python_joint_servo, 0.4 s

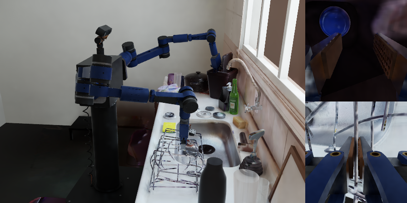R joints -3 18 -80 126 76 14, 485 -373 80, -3 34 -94, 3 -94 -35, 4. L joints -7 34 -41 94 -82 23, 676 644 166, 25 32 -91, 37 84 40, 38. Torso joints 0. Base. Camera 571 -1697 790, -16 92 -34, 98 18 0
right.servo_j([-0.054, 0.308, -1.401, 2.198, 1.323, 0.247])
right.gripper.move(0.004)
left.servo_j([-0.127, 0.593, -0.724, 1.633, -1.439, 0.406])
left.gripper.move(0.038)
torso.move(0.000)
base.move(0.000, 0.000, 0.000)

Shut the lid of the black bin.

right.servo_j([-0.045, 0.307, -1.401, 2.195, 1.334, 0.241])
right.gripper.move(0.000)
left.servo_j([-0.144, 0.571, -0.755, 1.634, -1.449, 0.404])
left.gripper.move(0.000)
